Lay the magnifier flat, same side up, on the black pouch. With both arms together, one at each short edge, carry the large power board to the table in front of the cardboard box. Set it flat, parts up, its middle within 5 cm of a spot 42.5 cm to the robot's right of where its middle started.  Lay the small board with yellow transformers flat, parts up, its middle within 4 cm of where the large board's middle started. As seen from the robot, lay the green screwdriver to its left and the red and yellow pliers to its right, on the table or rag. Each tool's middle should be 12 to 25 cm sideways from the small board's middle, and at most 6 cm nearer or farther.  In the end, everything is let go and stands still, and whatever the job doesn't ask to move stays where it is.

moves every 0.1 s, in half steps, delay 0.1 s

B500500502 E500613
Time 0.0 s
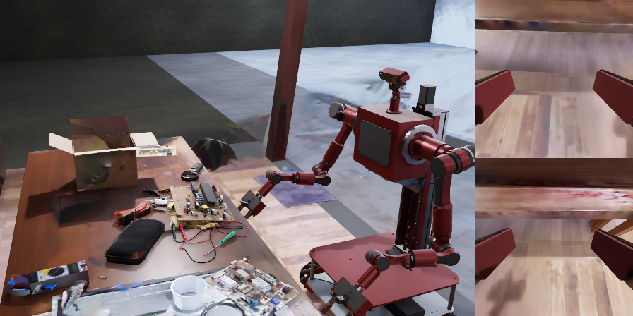C520 R503789809431567474464499593092e625751860 L592799617432568472462499592092e718753662 E500529

R504502500 L495494496 E500613
R504504500 L494494498 E500571
R504502500 L496496499 E500519
hold
hold
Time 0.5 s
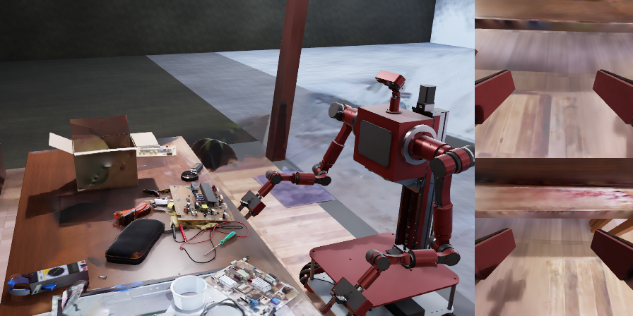C520 R503789809431567474464499593092e625750860 L592799617432568472462499592092e718753662 E500547

R500488500e500486500 L498484499e499486502
R500472500e500472500 L500472500e500472500
R501464498e500464500 L500464500e500464500
R500464500e500464500 L500462500e500464500
R500464500e500464500 L498462499e500464500
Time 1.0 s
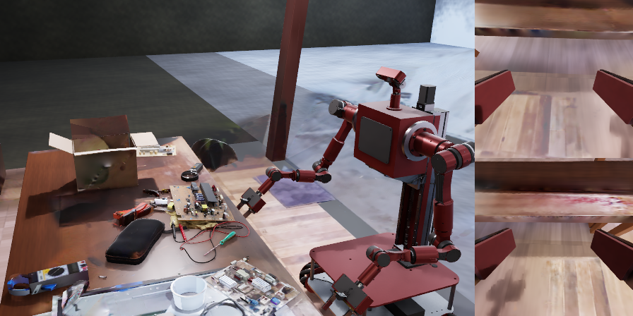C520 R503783809431567474464499593092e625745860 L592793617432568472462499592092e718747662 E500547

R500462500e500464500 L498464499e500464500
R501462498e500464500 L500464500e500464500
R501464498e502464501 L501462498e500464500
R502464501e502464501 L500462500e500464500
R502464501e502464501 L498462499e500464500
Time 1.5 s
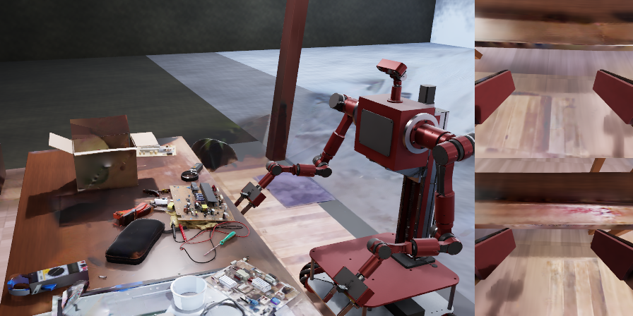C520 R503776809431567474464499593092e625737860 L592785617432568472462499592092e718739662 E500547

R500464500e500464500 L498464499e499464502
R500464500e500464500 L500464500e499464502
R500464500e501464498 L500464500e500462500
R500462500e501462498 L500462500e500462500
R500462500e500464500 L500462500e500464500
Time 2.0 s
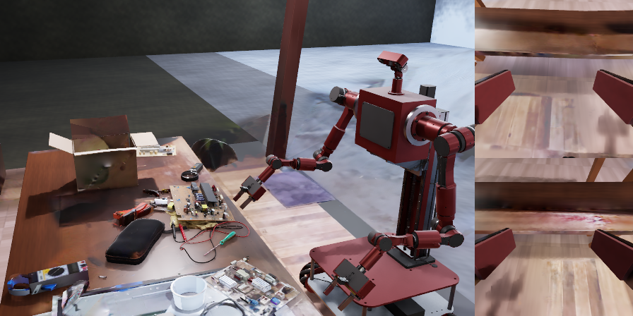C520 R503767809431567474464499593092e625728860 L592776617432568472462499592092e718731662 E500547

R501464498e500464500 L498462499e500464500
R502464501e502464501 L498464499e498464499
R502464501e502464501 L500464500e500464500
R500464500e500464500 L500462500e500464500
R500464500e500464500 L499462497e500464500
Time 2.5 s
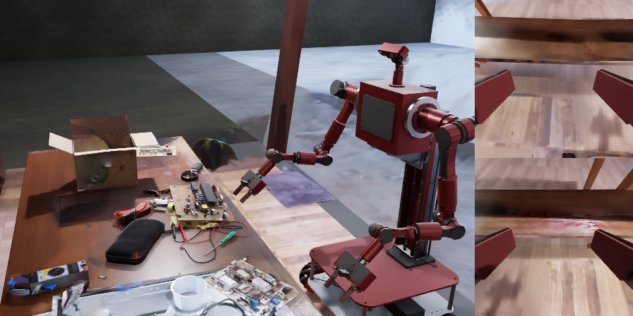C520 R503758809431567474464499593092e625720860 L592768617432568472462499592092e718722662 E500547

R500464500e500464500 L498464499e500464500
R501464498e500464500 L500464500e500464500
R503462499e500464500 L500462500e500464500
R502462501e502464501 L500462500e500462500
R500464500e500462500 L500462500e500462500
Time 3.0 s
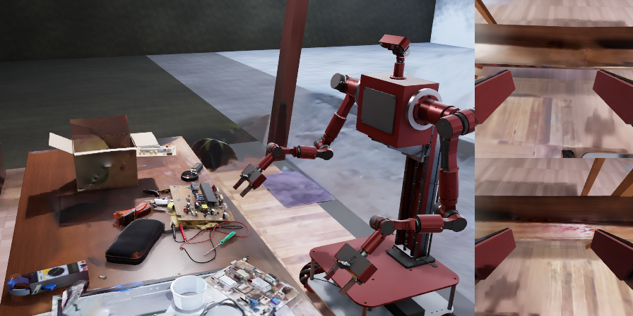C520 R503748809431567474464499593092e625711860 L592758617432568472462499592092e718713662 E500547

R500468500e500468500 L498466499e499468502
R500482500e500482500 L498482499e497482501
R500494500e500494500 L498494499e500494500
Re500498500 Le500498500
Re500498500 Le500498500
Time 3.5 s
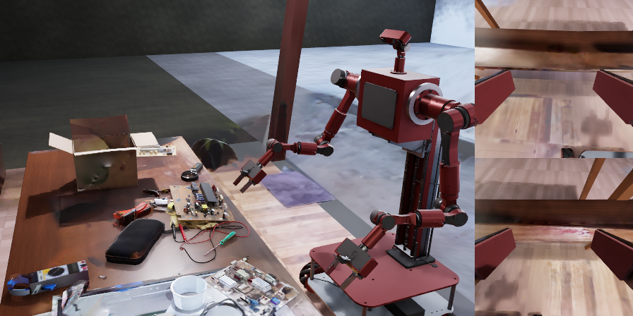C520 R503744809431567474464499593092e625706860 L592754617432568472462499592092e717708661 E500547

Re500498500 Le500498500
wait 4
R510486497 L503482503
R518472492501500498500 L503464508501500496500
R539444483502500494500 L506430517504502491500
R555418478504500491500 L510398525504502489500
R566404474504500491500 L511382528504502489500
R568400473504500491500 L510376530504502489500
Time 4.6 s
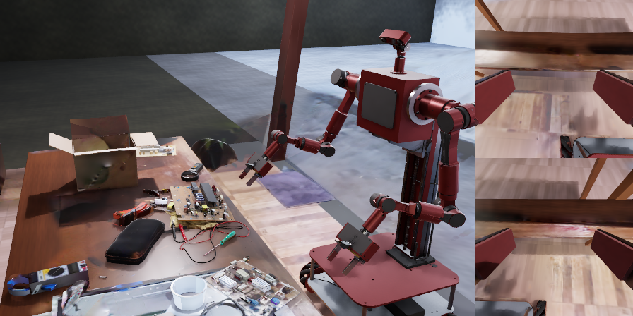C520 R515729804435572475463499593092e626706855 L595734621438574474462500593092e710707659 E500547

R571398471504500491500 L510372530505500487500
R571396471502500490500 L510372530505502487500
R569396471502500490500 L508370529504502489500
R568394473504500491500 L508370529504502489500
R568394473504500491500 L508370531504502489500
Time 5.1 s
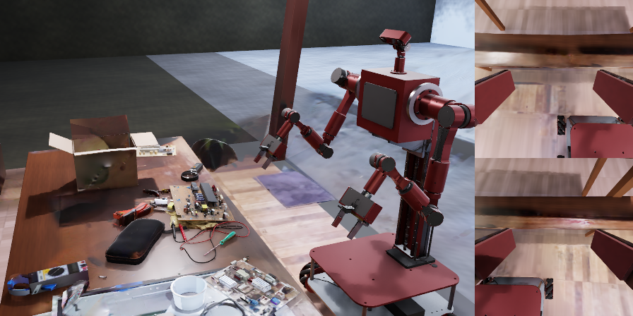C520 R532705798442578477463500593092e620704843 L598705628447582478463501593092e688703655 E500547

R567394470504500491500 L508370531505502487500
R565400471504500491500 L508374529504502489500
R562404472501500492500 L507378526505502491500
R542430480 L504412519505500493500
R525456486501500498500 L499444513
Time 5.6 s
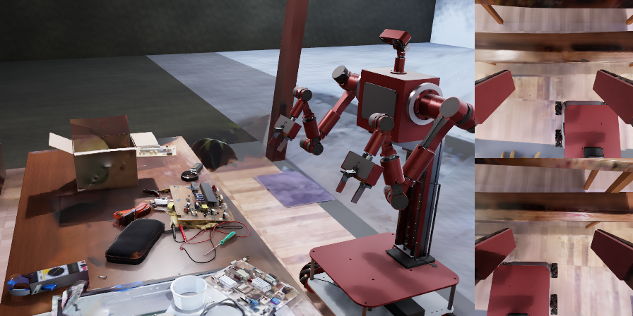C520 R549678791448583479463501593092e602693825 L601671635455588483464500593092e654685652 E500547

R513480494 L502476507
R503492499 L501494503
hold
hold
B504497500
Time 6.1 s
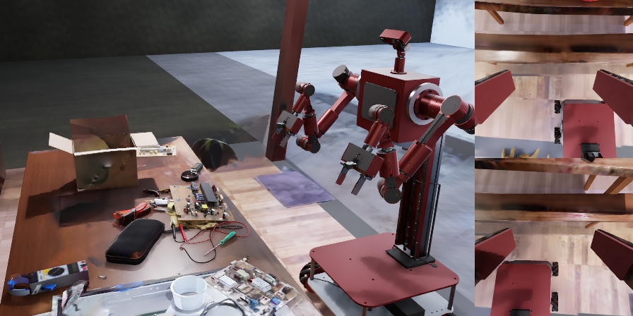C520 R551676790449584480464500593092e598689821 L601669636456588483464500593092e647680653 E500547

B507493500
B511490500
B514488500
B515487500
B515487500
B515487500
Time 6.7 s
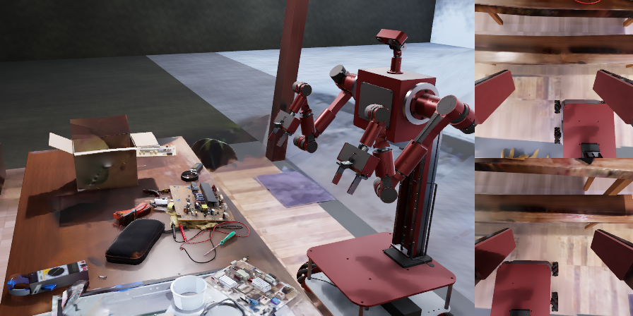C520 R546676792449584480464500593092e594689823 L596669638456588483464500593092e644680654 E500547

B515487500
B515487500
B515487500
B515486500
B515486500
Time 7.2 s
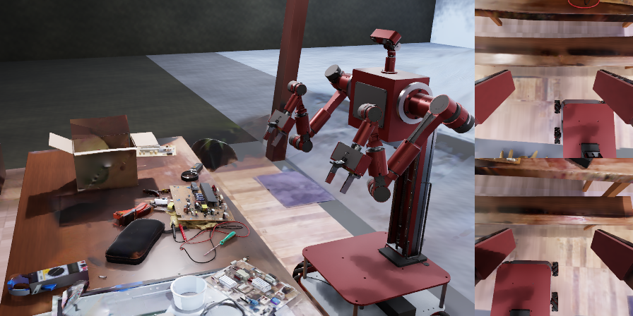C520 R541676793449584480464500593092e588689824 L591669639456588483464500593092e638680656 E500547

B515486500
B515487500
B515487500
B515487500
B514487500
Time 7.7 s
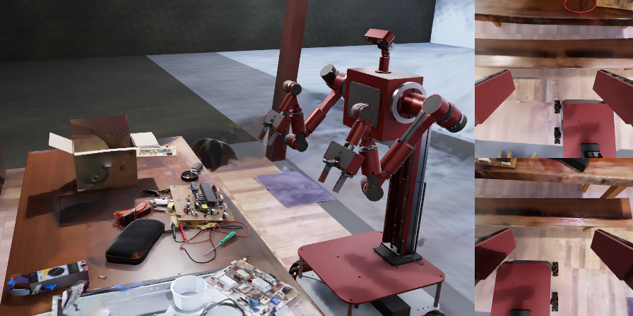C520 R534676796449584480464500593092e582689827 L585669642456588483464500593092e632680658 E500547

B515487500
B515487500
B515487500
B515486500
B515486500
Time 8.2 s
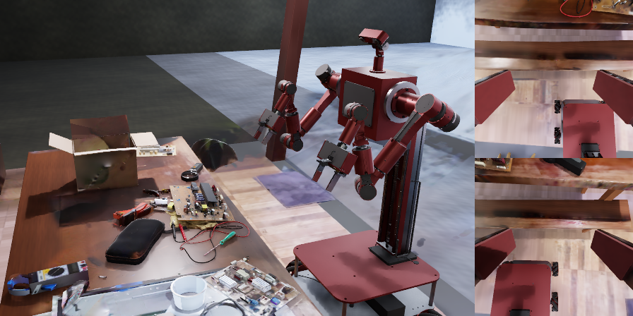C520 R529676798449584480464500593092e577689828 L579669644456588483464500593092e626680660 E500547

B515486500
B515487500
B515487500
B515487500
B515487500
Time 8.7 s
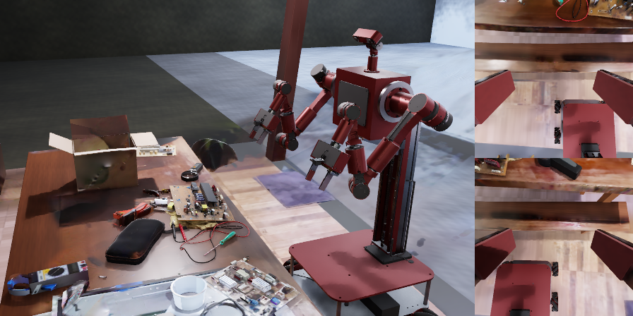C520 R523676800449584480464500593092e571689831 L573669646456588483464500593092e621680662 E500547

B515487500
B515487500
B514487500
B514486500
B514486500
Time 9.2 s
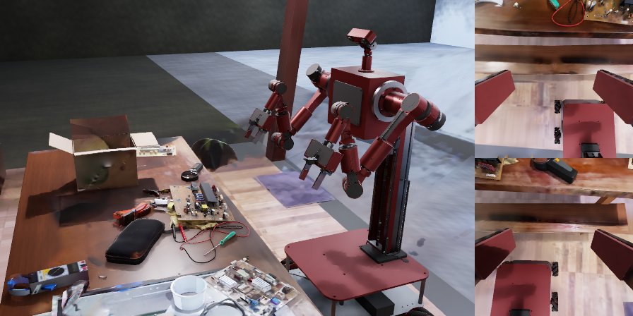C520 R517676802449584480464500593092e565689833 L568669648456588483464500593092e615680664 E500547

B515486500
B515487500
B515487500
B515487500
B515487500
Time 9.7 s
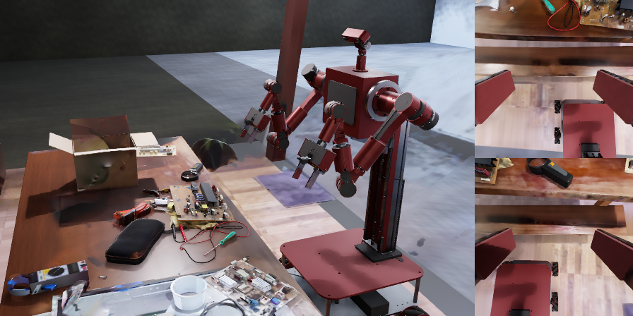C520 R511676804449584480464500593092e558689835 L561669650456588483464500593092e608680666 E500547

B515487500
B515487500
B515487500
B515486500
B515486500
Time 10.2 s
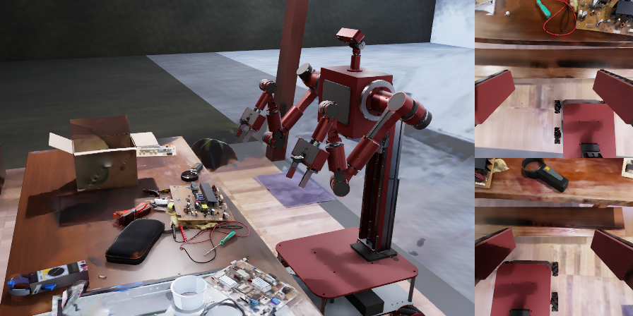C520 R506676806449584480464500593092e553689837 L556669652456588483464500593092e603680668 E500547

B515486500
B515487500
B515487500
B515487500
B515487500
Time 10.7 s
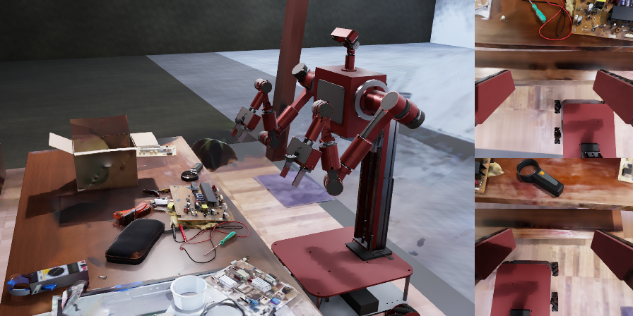C520 R499676808449584480464500593092e547689839 L549669654456588483464500593092e596680671 E500547

B515487500
B515487500
B515487500
B515486500
B515486500
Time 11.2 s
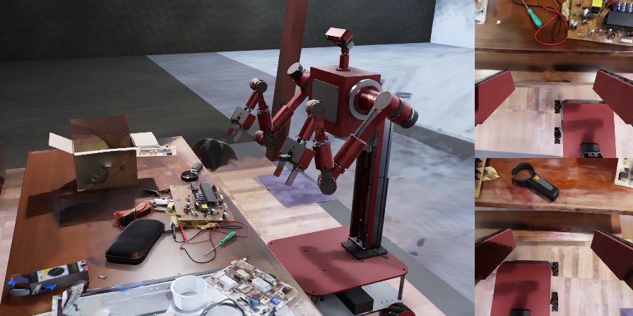C520 R494676810449584480464500593092e541689841 L544669656456588483464500593092e591680672 E500547

B515486500
B515487500
B515487500
B515487500
B514487500
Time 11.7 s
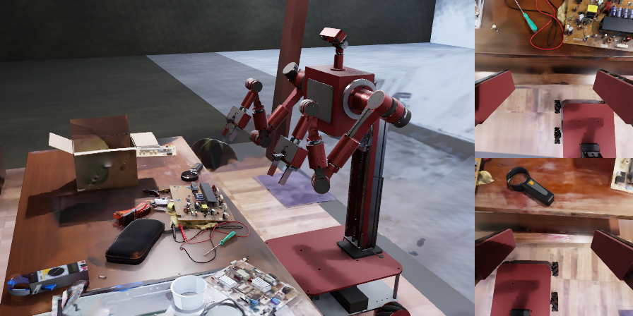C520 R488676812449584480464500593092e535689843 L538669658456588483464500593092e585680675 E500547

B515487500
B515487500
B515487500
B515486500
B515486500
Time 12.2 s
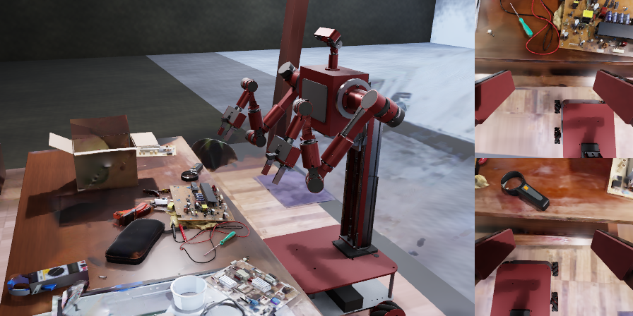C520 R481676814449584480464500593092e529689845 L532669661456588483464500593092e579680677 E500547

B515486500
B515487500
B515487500
B515487500
B515487500
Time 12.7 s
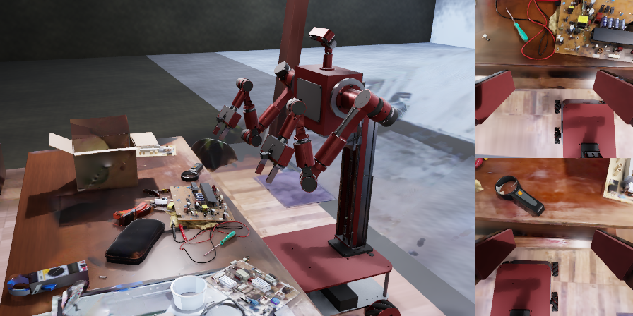C520 R476676816449584480464500593092e524689847 L526669662456588483464500593092e573680679 E500547

B515487500
B515486500
B514486500
B514486500
B515487500
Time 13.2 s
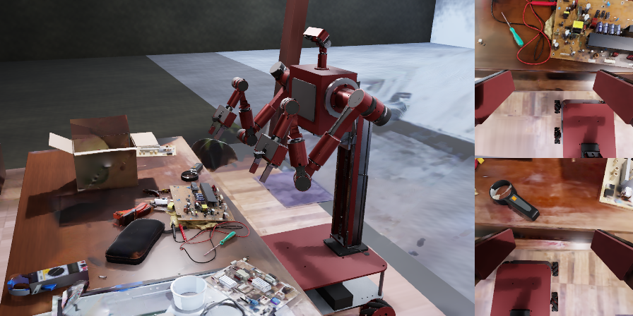C520 R470676819449584480464500593092e517689850 L520669665456588483464500593092e567680681 E500547

B515487500
B515487500
B515487500
B515487500
B515487500
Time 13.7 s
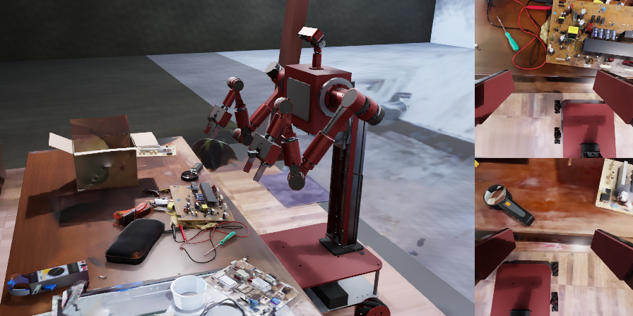C520 R464676821449584480464500593092e512689852 L515669667456588483464500593092e562680683 E500547

B515487500
B515486500
B515486500
B515486500
B515487500
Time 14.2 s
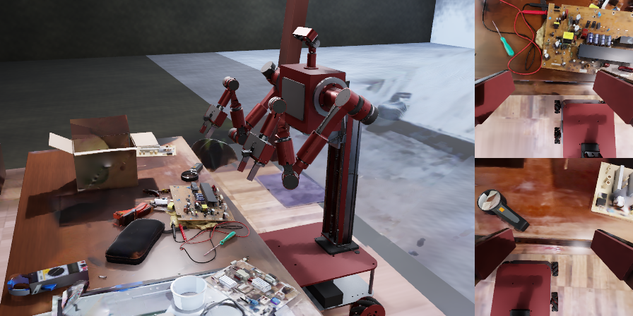C520 R458676823449584480464500593092e505689854 L508669669456588483464500593092e555680685 E500547

B515487500
B515487500
B515487500
B515487500
B515487500
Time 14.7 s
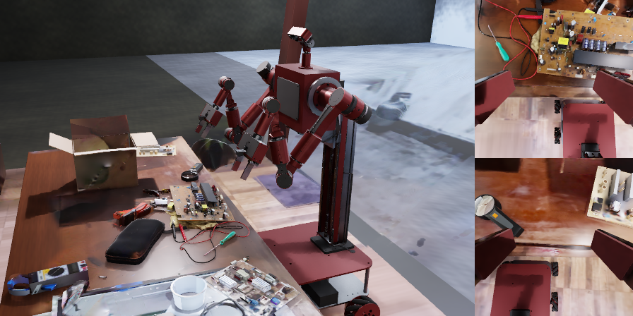C520 R453676825449584480464500593092e500689856 L503669671456588483464500593092e550680687 E500547

B515487500
B514486500
B514486500
B515486500
B515487500
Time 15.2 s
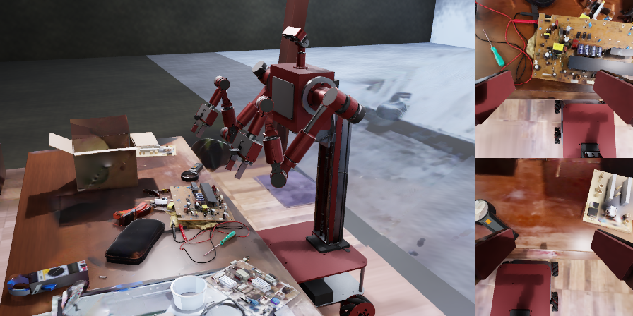C520 R446676827449584480464500593092e494689858 L496669673456588483464500593092e544680689 E500547

B515487500
B515487500
B515487500
B515487500
B515487500
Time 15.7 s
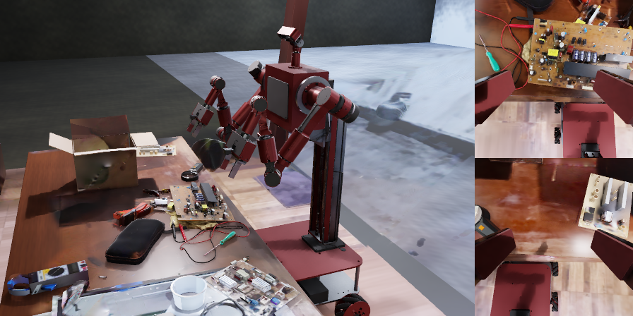C520 R440676829449584480464500593092e488689860 L491669675456588483464500593092e538680692 E500547

B515487500
B515487500
B515486500
B515486500
B515486500
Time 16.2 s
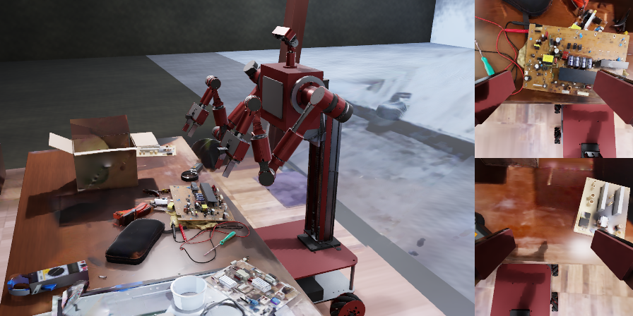C520 R435676831449584480464500593092e482689862 L485669677456588483464500593092e532680693 E500547

B515487500
B515487500
B515487500
B515487500
B515487500
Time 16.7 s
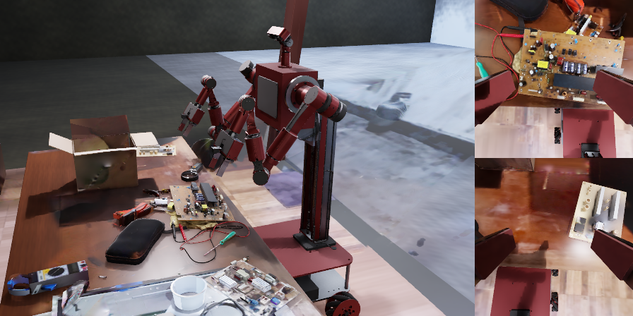C520 R428676833449584480464500593092e476689864 L479669679456588483464500593092e526680696 E500547

B515487500
B514487500
B514486500
B514486500
B515486500
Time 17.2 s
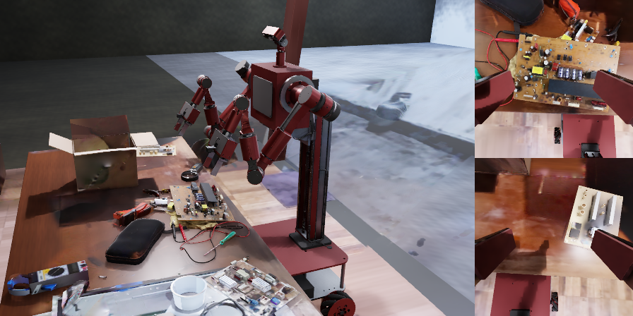C520 R423676835449584480464500593092e470689866 L473669682456588483464500593092e520680698 E500547

B515487500
B515487500
B515487500
B515487500
B515487500
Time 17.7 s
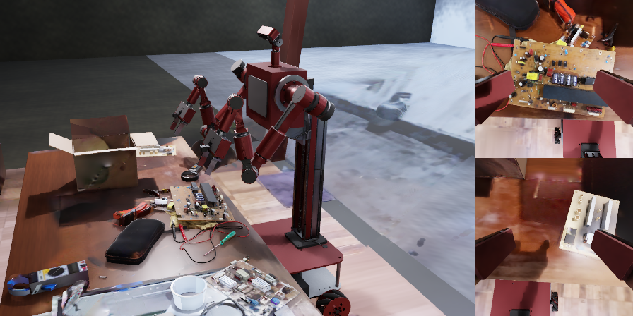C520 R417676838449584480464500593092e464689868 L467669684456588483464500593092e514680700 E500547

B515487500
B515487500
B515486500
B511490500
B507493500
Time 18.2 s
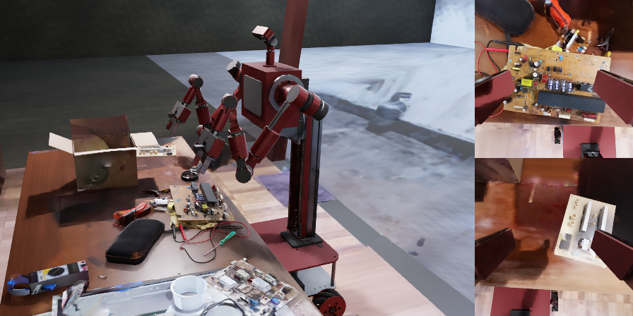C520 R411676840449584480464500593092e459689870 L461669686456588483464500593092e509680702 E500547

B504496500
hold
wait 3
L497500501501500498500e497496501
L494504510501498496500e495498507
L489510524504494495500e495498513
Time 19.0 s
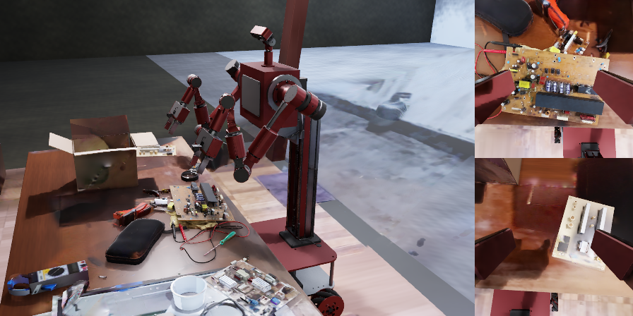C520 R410676840449584480464500593092e458689871 L460669687457589483463500593092e507680704 E500547

L484518537507490492500e496500522
L478524547510488491500e493500529
L476528557511486489500e493500536
L474532567509484488500e493500540
L475534576507482488500e493500547
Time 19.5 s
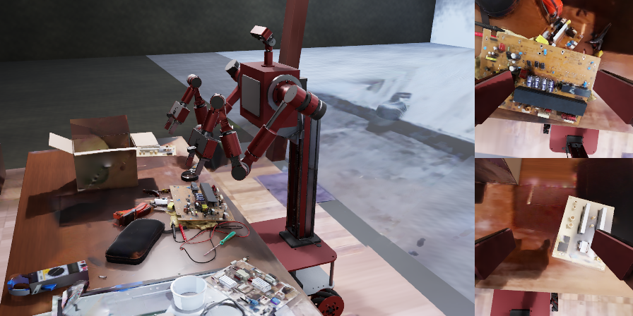C520 R410676840449584480464500593092e457689871 L454676700467593485451496587092e505680711 E500547

L477536583508480486500e491498550
L476536589505478487500e492496555
L479536595502476488500e493494557
L484536599502474488500e494492560
L489534601500474489500e494490560
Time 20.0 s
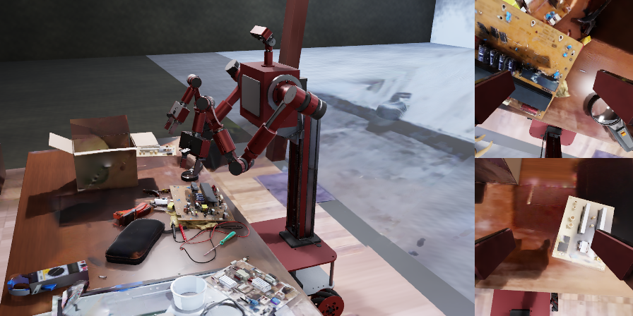C520 R410676840449584480464500593092e457689871 L449686724481597484432499573092e504679725 E500547

L491530602497474492500e495488562
L494526600494472493500e495486562
L499522598493472495500e496484561
L501520592492474499500e499484559
L503516587489476502500e500482556
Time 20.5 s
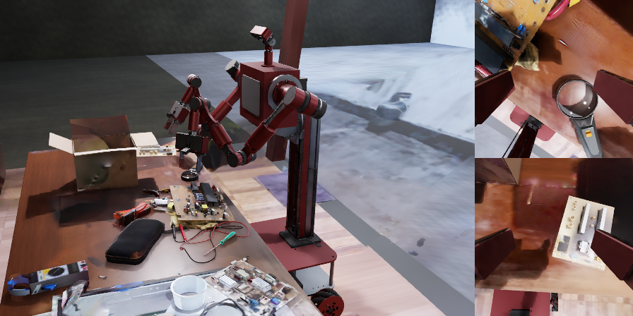C520 R410676840449584480464500593092e457689871 L447692747490596476416505554092e503676739 E500547

L505512583488476504500e499480553
L506508575490476505500e500480549
L505506566491478507500e502480546
L505504560491482507500e503482542
L506500552493484508500e503484536
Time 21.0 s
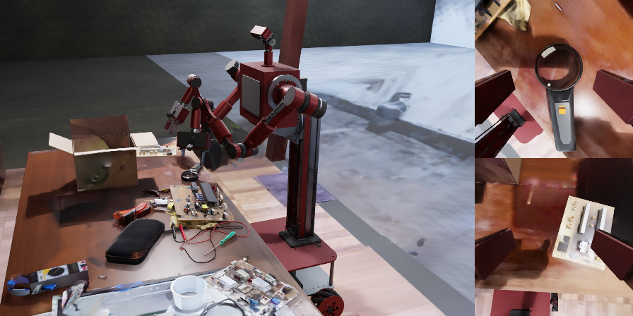C520 R410676840449584480464500593092e457689871 L449695766492593464406505533092e503672752 E500547

L506498541493486508500e502486529
L503500531493490506500e502488522
L502500522496492505500e502490518
L501498513499494504500e501494509
L500498504e500496504
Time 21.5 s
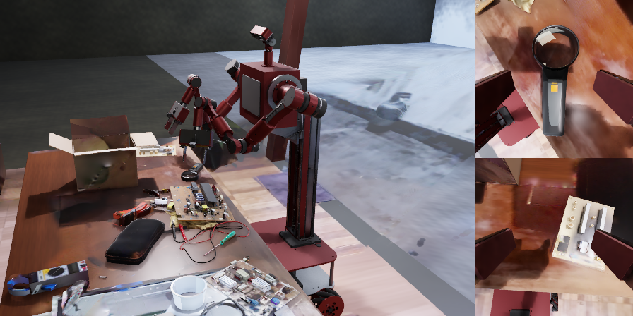C520 R410676840449584480464500593092e457689871 L450695775491590458402500522092e503669759 E500547

hold
hold
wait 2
L500508500501504498465
L499516502501506498465
L499526502498506499487
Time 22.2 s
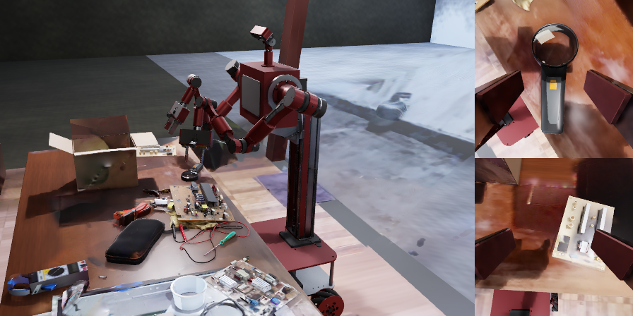C520 R410676840449584480464500593092e457689871 L449696776490591459403500524061e504670759 E500547

L500536500e525520512
L500542500e530524516
L502544501
L502530501
L502520501
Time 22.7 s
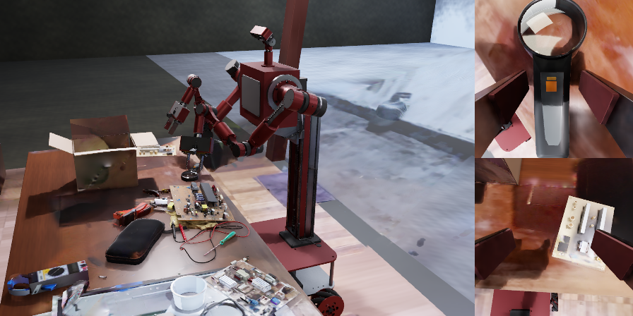C520 R410676840449584480464500593092e457689871 L449706776490590459403501526058e509674760 E500547

L500510500500502500460e517508513
L500502500500502500460e514504514
L501500503502500501460
L500500500500500500460
L500500500500500500460
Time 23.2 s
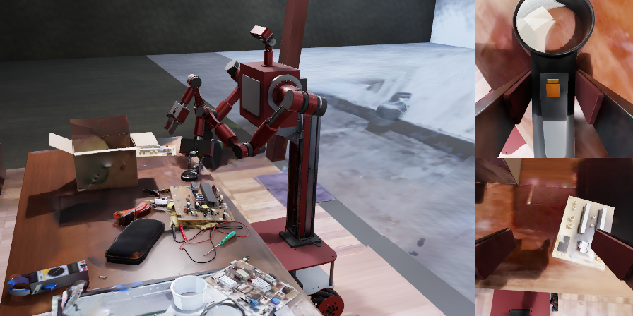C520 R410676840449584480464500593092e457689871 L449708776489590458404500527043e510675761 E500547

L500486500
L501472498
L500444500
L498424499e487466529
L497436501e491470529
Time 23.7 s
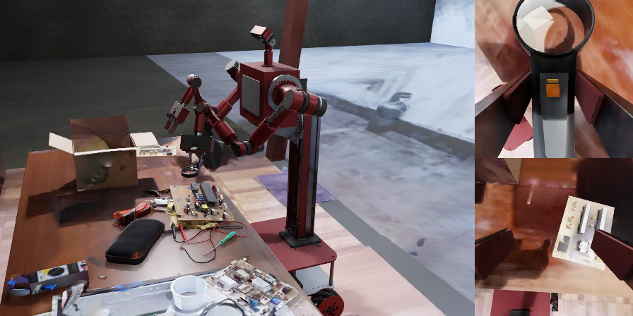C520 R410676840449584480464500593092e457689871 L450698776489590458404501527043e509673763 E500547

L499458502
L500480500
L500494500
hold
hold
